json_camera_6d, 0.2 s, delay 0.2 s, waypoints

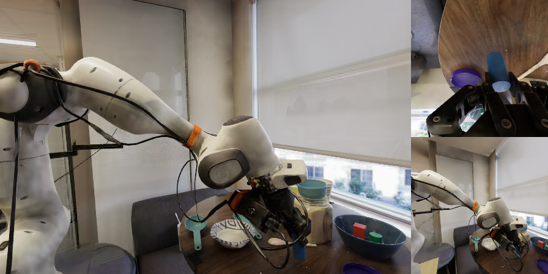R 236 255 511, 49 85 19, -32 -3 95, 29. Camera 407, -2 -100 -8
{"arm": {"position": [0.236, 0.255, 0.511], "rotation": [-0.812, 0.525, -0.256, -0.320, -0.032, 0.947], "gripper": 0.029}}

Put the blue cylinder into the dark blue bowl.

{"arm": {"position": [0.316, 0.231, 0.539], "rotation": [-0.718, 0.521, -0.462, -0.544, -0.006, 0.839], "gripper": 0.000}}
